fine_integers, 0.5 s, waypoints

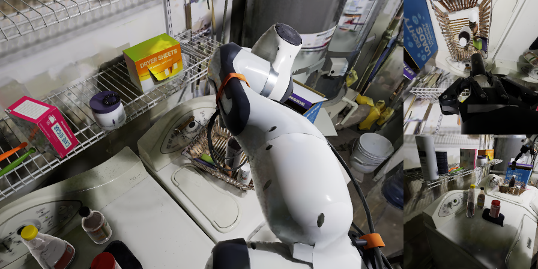R 541 -482 338, 44 2 -90, -11 99 -3, 42. Camera 138 -9 908, 48 -45 -75, -68 -73 0
54116,-48238,33791,-1552,26849,-89,4161

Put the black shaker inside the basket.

50700,-53519,32451,-3250,26747,741,129
